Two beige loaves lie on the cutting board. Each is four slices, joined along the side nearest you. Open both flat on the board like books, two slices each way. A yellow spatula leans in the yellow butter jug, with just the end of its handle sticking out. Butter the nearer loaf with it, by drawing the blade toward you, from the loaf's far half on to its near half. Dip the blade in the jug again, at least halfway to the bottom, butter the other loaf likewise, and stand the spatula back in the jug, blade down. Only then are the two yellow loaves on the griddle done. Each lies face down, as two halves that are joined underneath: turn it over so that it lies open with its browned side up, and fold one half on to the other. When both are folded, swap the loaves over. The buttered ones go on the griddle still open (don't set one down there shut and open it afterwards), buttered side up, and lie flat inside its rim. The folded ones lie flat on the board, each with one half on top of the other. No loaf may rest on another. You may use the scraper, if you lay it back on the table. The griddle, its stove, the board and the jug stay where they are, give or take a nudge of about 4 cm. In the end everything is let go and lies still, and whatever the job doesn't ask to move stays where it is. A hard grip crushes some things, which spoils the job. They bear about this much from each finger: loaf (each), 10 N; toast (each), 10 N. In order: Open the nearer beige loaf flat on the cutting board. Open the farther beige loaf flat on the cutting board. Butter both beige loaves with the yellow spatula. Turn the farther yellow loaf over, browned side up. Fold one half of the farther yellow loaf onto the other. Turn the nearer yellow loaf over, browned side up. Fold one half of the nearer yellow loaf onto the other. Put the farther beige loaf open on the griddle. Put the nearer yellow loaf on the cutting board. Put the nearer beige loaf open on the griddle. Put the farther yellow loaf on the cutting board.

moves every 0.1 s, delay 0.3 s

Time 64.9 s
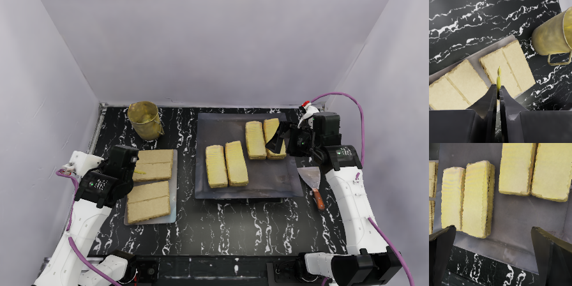C558 R559678363464563568592538513088 L425682342444560558537455582003

L503467538510513495498
L504468539510514494498
L504465541511514494498
L506473532510512495498
L501481535509511496498
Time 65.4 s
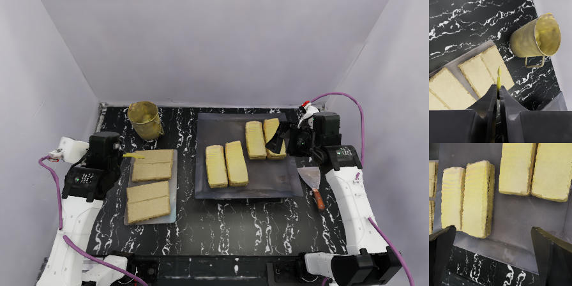C558 R559678363464563568592538513088 L422672351451558566538446575003

L495488538509510496498
L493490536508508496498
L490493540509507496498
L490493542509507497498
L490491537510506497498
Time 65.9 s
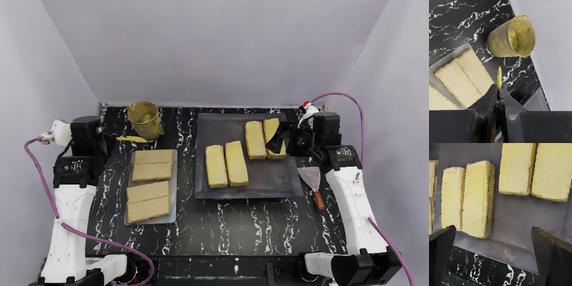C558 R559678363464563568592538513088 L418665363461555574540438568003

L487491541510506498498
L486492543511506497498
L488490538510506498498
L486491541511505498498
L486491542511506498498
